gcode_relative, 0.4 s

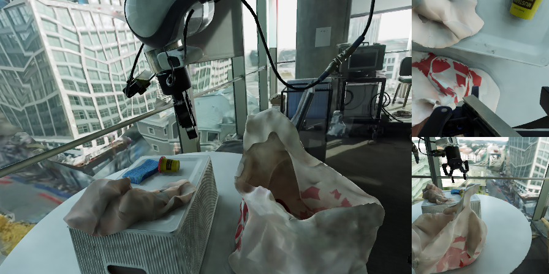R 655 157 295, 0 -22 -98, 85 -51 11, 70. Camera 168 424 470, 80 -50 -34, -56 -82 -11

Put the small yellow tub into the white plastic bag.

G91 G1 X27.4 Y7.5 Z-5.7 A3.8 B-0.7 C-5.0 S69.9
